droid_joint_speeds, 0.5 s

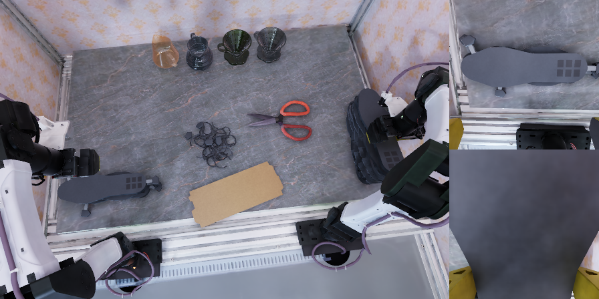R joints -38 98 81 -76 1 -37, 231 -484 136, -6 2 -100, -1 -100 -2, 65. L joints 19 75 84 -89 1 17, 215 364 245, 16 4 -99, -1 -100 -4, 92. Camera -4 3 878, 33 -2 -94, -11 -99 -2

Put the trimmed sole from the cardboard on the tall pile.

[0.00, 0.01, 0.01, -0.01, 0.00, 0.01, 0.74, 0.00, 0.00, 0.00, 0.00, 0.00, 0.00, 0.00]
